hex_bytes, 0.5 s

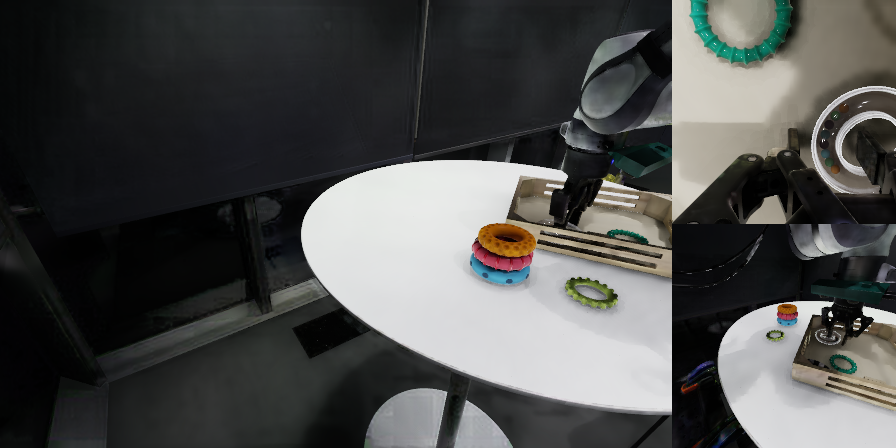R 471 342 599, 0 100 -1, -86 0 -51, 47. Camera 360, -2 47 88, 100 4 0

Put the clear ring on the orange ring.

8017FF7FF80880D817FFF
